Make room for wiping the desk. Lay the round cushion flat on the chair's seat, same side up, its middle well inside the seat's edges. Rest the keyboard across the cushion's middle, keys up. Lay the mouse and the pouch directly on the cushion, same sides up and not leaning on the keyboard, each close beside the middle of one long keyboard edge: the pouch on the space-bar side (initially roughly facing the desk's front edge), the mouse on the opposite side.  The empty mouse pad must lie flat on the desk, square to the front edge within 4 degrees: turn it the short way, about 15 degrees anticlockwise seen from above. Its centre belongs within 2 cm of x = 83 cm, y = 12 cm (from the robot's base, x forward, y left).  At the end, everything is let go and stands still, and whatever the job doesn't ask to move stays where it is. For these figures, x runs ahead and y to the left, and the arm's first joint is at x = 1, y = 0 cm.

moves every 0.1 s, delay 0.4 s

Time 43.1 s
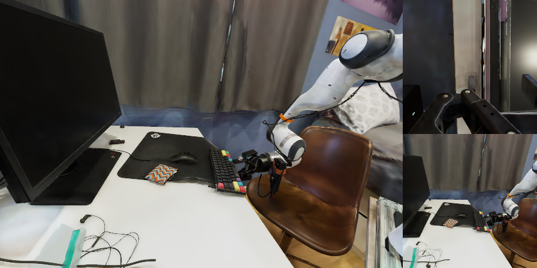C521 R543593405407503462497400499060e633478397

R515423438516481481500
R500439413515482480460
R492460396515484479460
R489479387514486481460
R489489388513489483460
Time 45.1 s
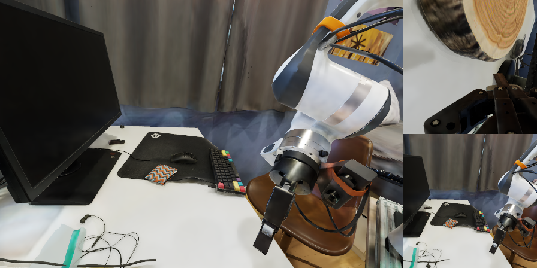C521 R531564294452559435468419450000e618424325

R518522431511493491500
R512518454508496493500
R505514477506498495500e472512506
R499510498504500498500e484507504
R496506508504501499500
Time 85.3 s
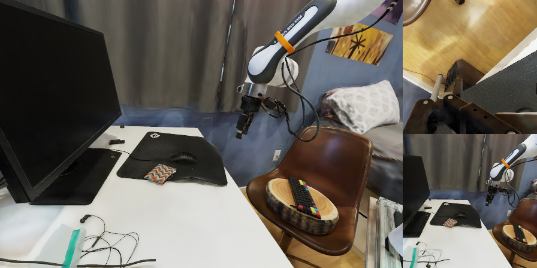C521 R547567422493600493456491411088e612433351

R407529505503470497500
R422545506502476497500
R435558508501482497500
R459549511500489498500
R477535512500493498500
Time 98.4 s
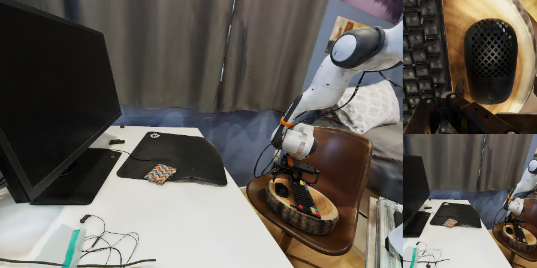C521 R625635448494600501406494533086e622472392

R432427457498498497500
R430435458498499498500
R425447458
R421457459499499499500
R418467460
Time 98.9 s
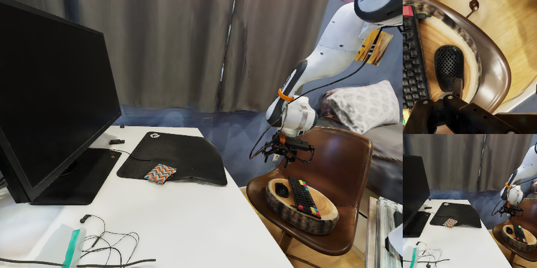C521 R602604440496600502405496532088e610448371

R416474462499498498500
R414478464499498498500
R412479468
R409479472
R407480473500498498500
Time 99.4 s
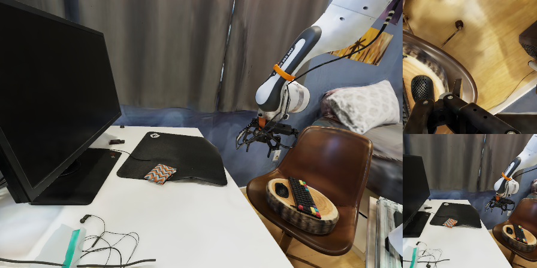C521 R570586423497600501405496531088e605436351

R405482474501497498500
R403486474501497498500
R402490475501498497500
R401493475501498497500
R404506478501498496500
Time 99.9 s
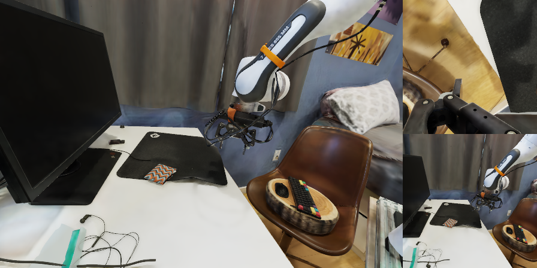C521 R536577406496600500405496530088e599436341

R407519480501498496500
R417539484501498496500
R425555488501498497500
R437563492501498497500
R445565494
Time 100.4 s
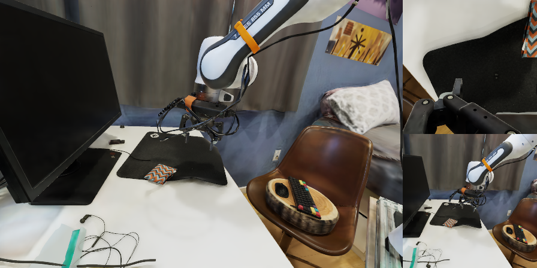C521 R502570391495600500404495529088e589442336

R460555498
R473545501
R482529503
R487517504
R489510504
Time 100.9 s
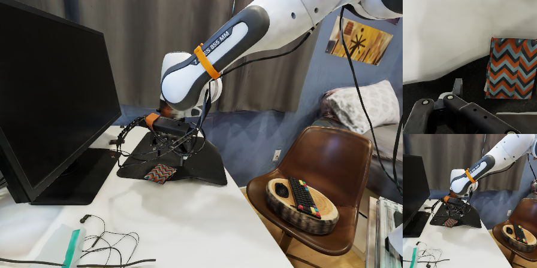C521 R481585384497600501404497527088e575459336

R491507503
R492508503
R493508502
R493506501
R494502500
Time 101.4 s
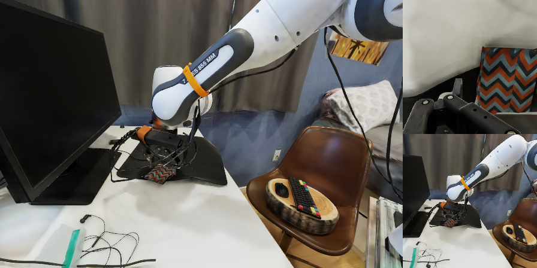C521 R477592384498600502404498527088e570467336

R496499499
R498497499
R500497499
R501498500
R502499500
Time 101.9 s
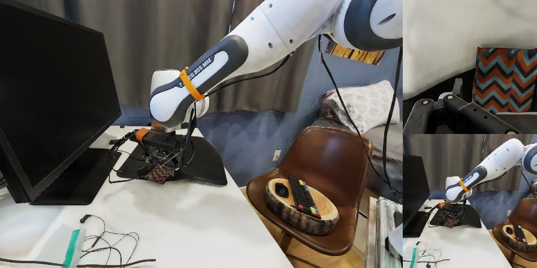C521 R476595385499600501404498527088e569470338

R502499500
R502499500
R502499500
R502499499
R502499499
R502499499
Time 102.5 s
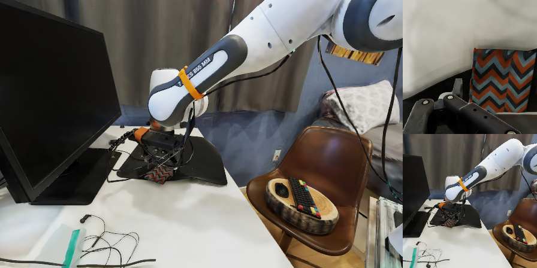C521 R475594385498600501404498527088e569471338

R502499499
R497502502500503500500
R491505505500505500500
R489508506501505500500
R486512508501504500500
R488514506501503500500
R490515505501503500500
R492515504501503500500
R493513503501503500500
R494512503
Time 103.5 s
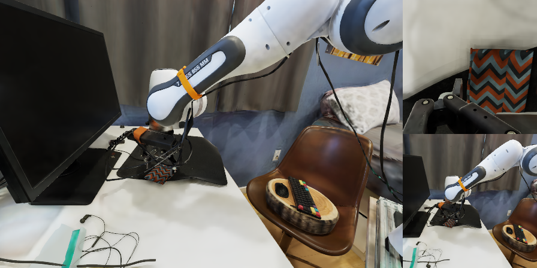C521 R474595385498600500404498528088e569472339

R494512503
R494512503
R493513503502502501500
R492511503502502501500
R493510503502502501500
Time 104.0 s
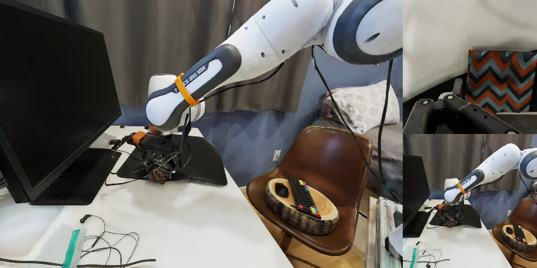C521 R474599385499600500404499529088e568475339

R493509503502502501500
R493509503502502501500
R493509503502503501500
R493508503502503501500
R493506503
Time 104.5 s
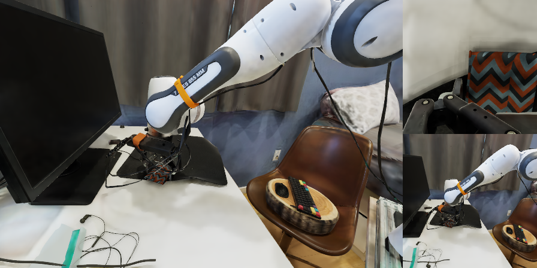C521 R474600385499600499404499529088e567476339

R495506503
R497506503
R498505503
R500505502
R501505502
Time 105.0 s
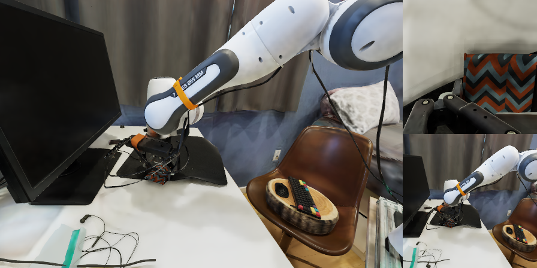C521 R473601385499600500405499531088e567478339

R501505502
R501505502
R501505502
R502505502
R502505502
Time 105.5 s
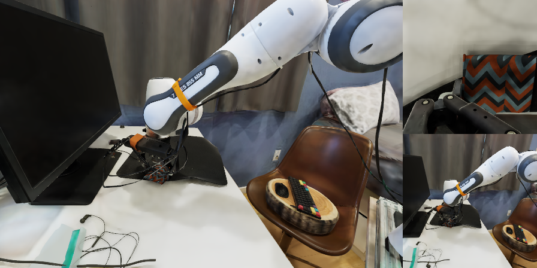C521 R472601386498600500405498532088e567478339

R502505502
R502505502
R502505502501499500460
R502505502501499500460
R503505501501499500460
R505507501500499499460
R505507501500499499460
R505507501500499499460
R505507501
R505507501
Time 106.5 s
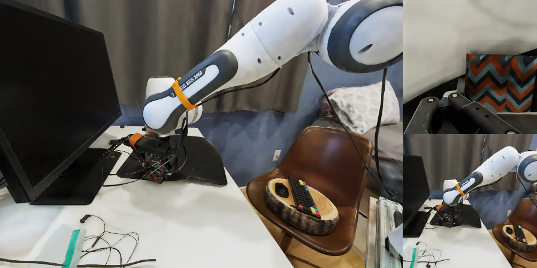C521 R471600386498600501405497532081e567478339

R505507501
R505507501
R505486501
R505465501
R505465501
R506467500
R509473499
R512480498500499497490
R513483498500499497490
R513483498500499497490
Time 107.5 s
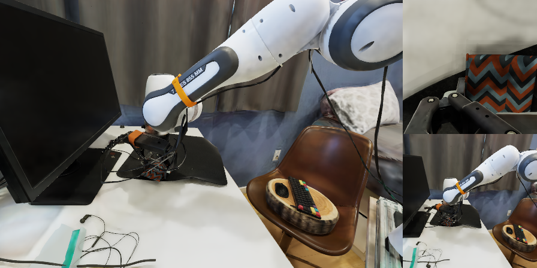C521 R470598386496600501405496532081e567477339

R512484497
R510486497
R506491497
R504496497
R501501499
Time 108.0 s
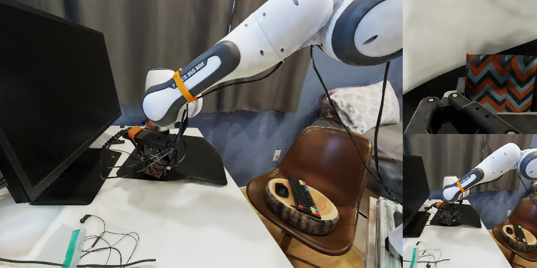C521 R470595387497600501405497531081e568475339

R499503500
R498503502
R497502503
R496502503
R496502502
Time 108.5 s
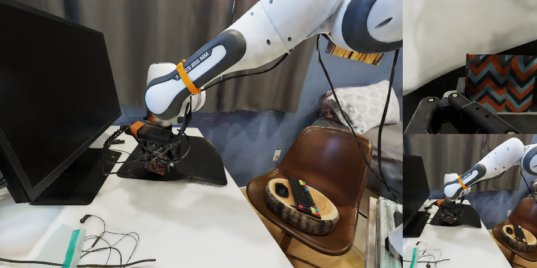C521 R473591386499600501405498531081e569471338

R496502502
R496502502
R496502502
R528496508
R560491515
R591485518
R611477516
R619470510497500500490
R622468505496500501490
R622469502496499501490
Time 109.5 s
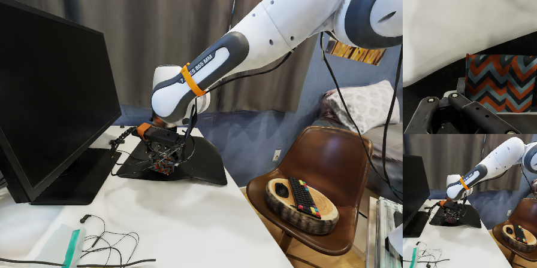C521 R479592390498600503405497530081e571467338

R620472501497499502490
R619477502498499502490
R617481503498499502490
R615487504498499502490
R612491505499499503490
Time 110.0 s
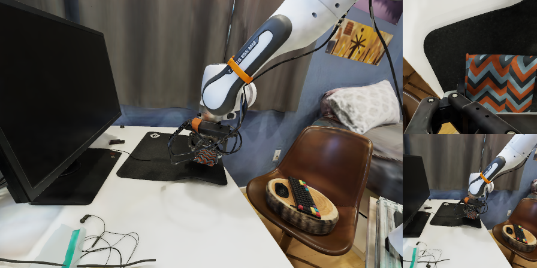C521 R519586401500600503405499530081e587446340

R610497507499499503490
R608502508500499503490
R605507509500499503490
R603511510500499503490
R600513512500499503490
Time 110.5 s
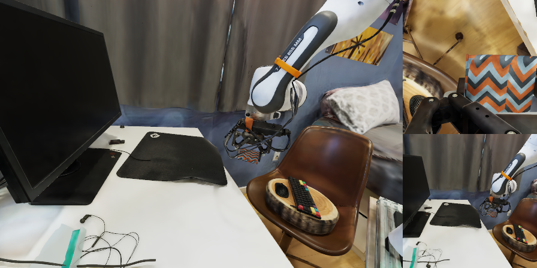C521 R562584408501600501405500530081e605433343

R599515514500500503490
R598516516501500503490
R598519518
R596526519
R593532520
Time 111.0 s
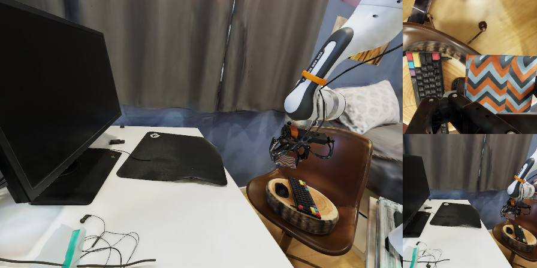C521 R603589414500600500404500529081e617431350

R583544521500499502490
R576553523
R564565522500500503490
R556573522
R549579521500500503490
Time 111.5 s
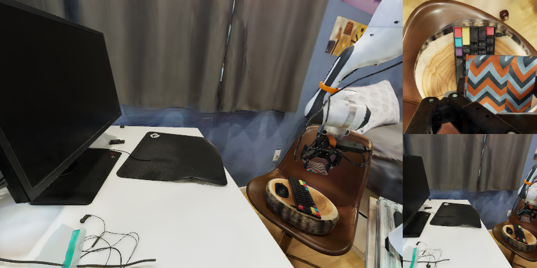C521 R642596419498600501404498529081e629435363

R545582520500501504490
R537581519500501504490
R531578519501502503490
R518571517502501502490
R507565515
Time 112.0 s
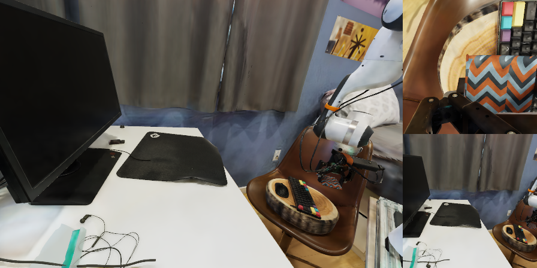C521 R667616423496600499404496527081e645451383

R500551513
R498539512
R499524511502502501490
R500513510502502501490
R500506509502502501514
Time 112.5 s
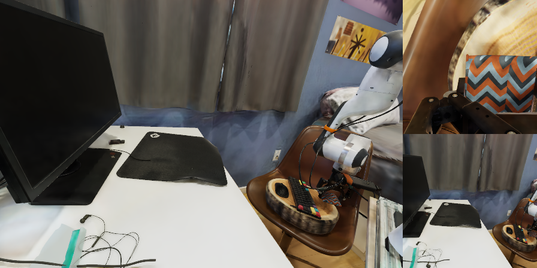C521 R676641426493600497404494527081e657473394

R500502508502502501507
R500502506502502501507
R500502504
R500502502
R500502500
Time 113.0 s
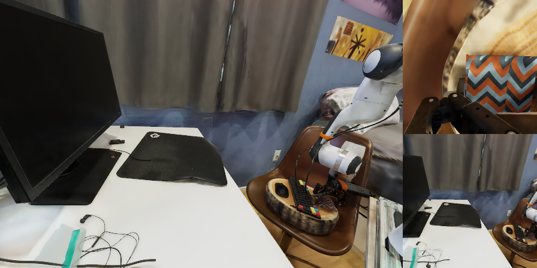C521 R676648427493600497404494527083e659481397

hold
hold
hold
hold
hold
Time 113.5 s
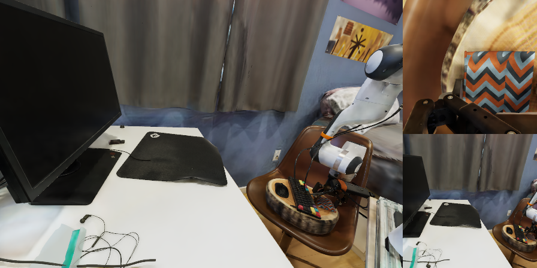C521 R676649428492600499404493528088e661481396

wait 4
R501476500
R502452501
R482430503500497500466
R460414502499495501466
R432409500499492502469
R415410497498491502479
R408413493498490502487
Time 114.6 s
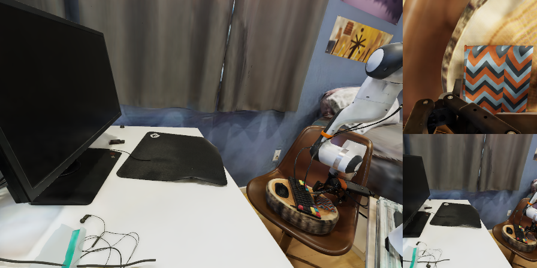C521 R677645431493600501404493528086e659478395

R409417491497490501500
R412420491497490503500
R414423491497490504500
R412432492496489512500
R410441494496488519500
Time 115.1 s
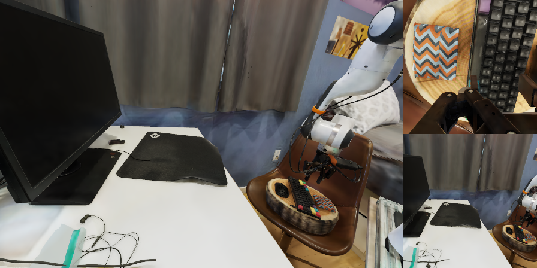C521 R652618438492600504401492515054e641456386

R407455497495487530500
R402466502494486539500
R401480509496489548500
R401490516497492553500
R407506519499501556500
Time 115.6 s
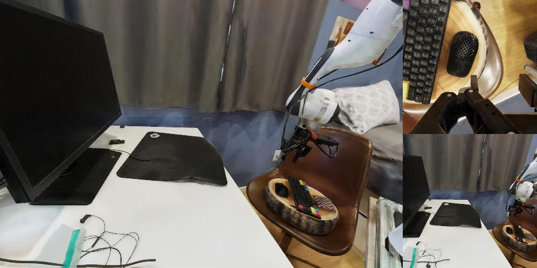C521 R615595441479598501402479499054e629441372

R412519521499508556500
R417528521499514556500
R420531522498517557500
R423530522499514549500
R427528522500511540500
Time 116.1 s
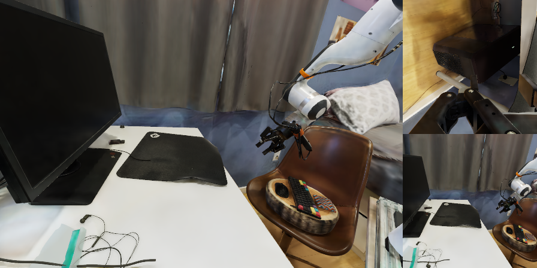C521 R578587443428569496432427492054e638447379

R449519518500506526500
R468509513500503515500
R486500510500500508500
R494493506500499504500
R497491502499498503500
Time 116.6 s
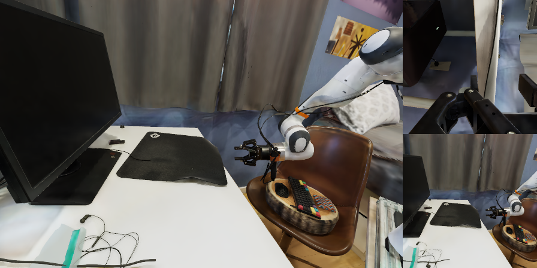C521 R551597447402516510484401500054e649478397

R497493498498498503500
R498495495498498502500
R499498495498498501500
R500500495
R500501495
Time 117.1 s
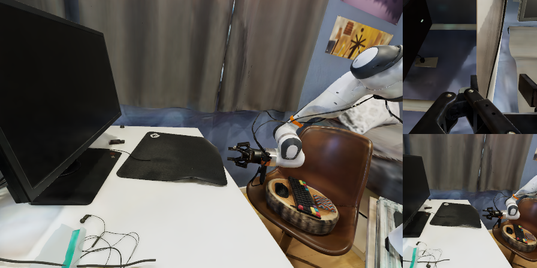C521 R545599451401508514492400499054e649489400

R500501495
R500502496
R501501497
R501501498
R501501499
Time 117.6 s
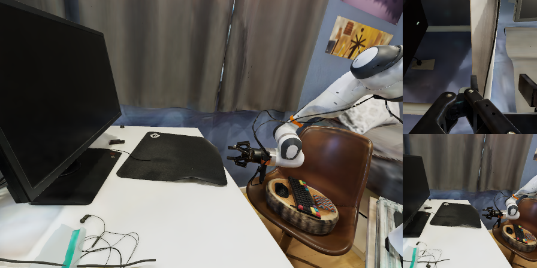C521 R545598451401506513494400500054e649489400

hold
hold
hold
hold
R491500507
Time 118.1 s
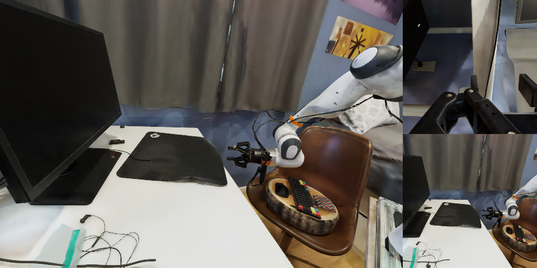C521 R545599450401506512494400500054e648489400

R481500513
R470501515
R462504515
R464507514
R469510514
R481511514499504499500
R490510515499505499500
R496509515499505499500
R498508514499505499500
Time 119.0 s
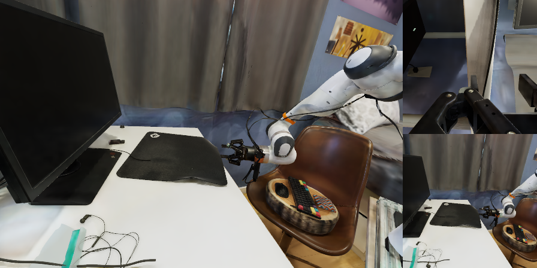C521 R535597451400506508494400499054e643490400

R498507513499505499460
R498507512499505499460
R498505510499504500460
R498503507499503501460
R500502504500502501467
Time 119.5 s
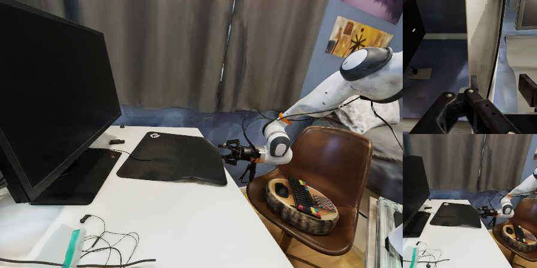C521 R532598451400506508494400499052e640492400

R501501502500501500476
R502500501500500500485
R502502500501500499490
R502502500501500499490
R502502500501500499490
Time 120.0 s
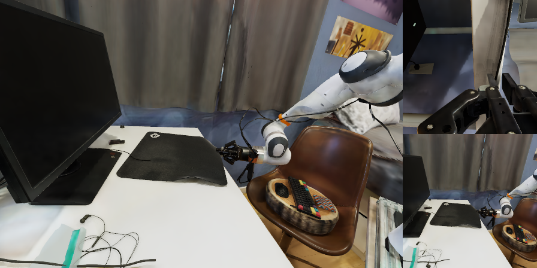C521 R531599454401506511494400501013e640494401

R502502500
R502501500
R502501500
R501501500
R502492499500500498490
R502483499500500496490
R503474499500500495490
R503466497499499494490
R498462500499496496490
R493462503498494498490
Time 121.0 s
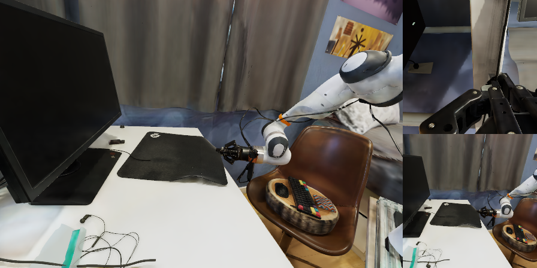C521 R531599455401506512494400500010e641493401

R488469508497491499490
R483477510497489500490
R477484512497487500490
R473490514497487500490
R470493513497487501490
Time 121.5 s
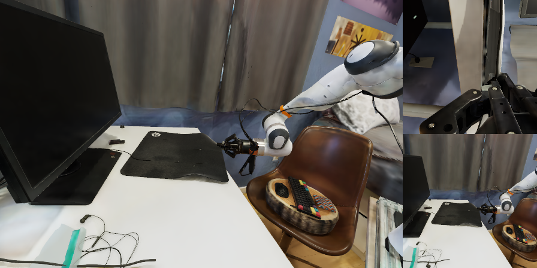C521 R532592459401512512488401499010e640487400

R468496512497487503490
R468499511497487503490
R468502511497487503490
R469508509497487503490
R470512507497488503490
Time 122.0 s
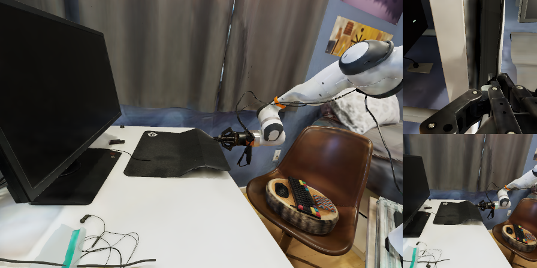C521 R526588466401515502485401498010e635489400

R477510502497490503490
R484506498497492503490
R489501495497494503490
R493496493497494503490
R494493492497494502490
